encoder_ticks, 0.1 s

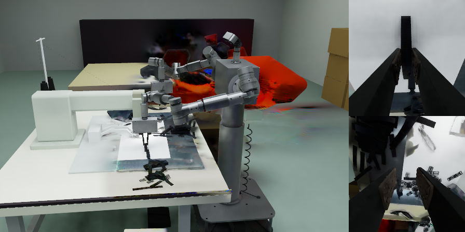R joints 141 -57 -108 -104 77 119 -39, 381 -314 171, -1 0 -100, 99 15 -1, 30. L joints 11 85 -18 -67 -83 74 20, 507 60 43, 0 -8 -100, -100 0 0, 16. Camera 504 1777 839, -9 -93 -34, -99 10 0
3655,1401,821,865,2919,3400,1600,30,2170,3017,1842,1286,1108,2888,2271,16

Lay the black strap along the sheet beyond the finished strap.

3655,1401,821,865,2919,3400,1600,30,2139,3035,1875,1393,1066,2900,2354,9
